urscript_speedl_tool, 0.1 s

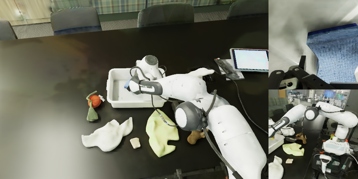R -4 1058 846, -27 93 24, -66 1 -75, 88. Camera 1073, 0 79 61, 100 0 0

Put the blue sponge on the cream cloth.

speedl(in_tool([0.001, -0.003, -0.001, 0.00, 0.00, 0.00]), a=5)
rq_move(0)
